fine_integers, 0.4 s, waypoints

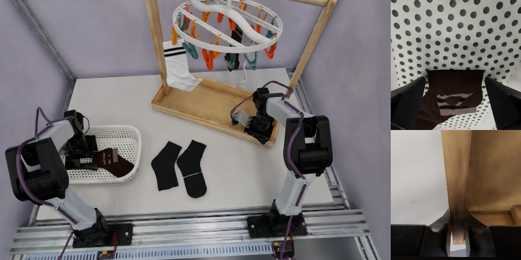R 333 -315 35, 4 5 -100, 91 -42 1, 15. L 294 386 21, -3 23 -97, 99 15 0, 85. Camera -126 -29 888, 52 -1 -85, -5 -100 -2
33311,-31482,3460,-26315,-16791,-853,1534,29401,38623,2057,-19245,-22426,-2286,8533

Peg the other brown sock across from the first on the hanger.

33297,-31458,3550,-26300,-16726,-804,4480,29434,38627,2035,-19218,-22373,-2201,8028
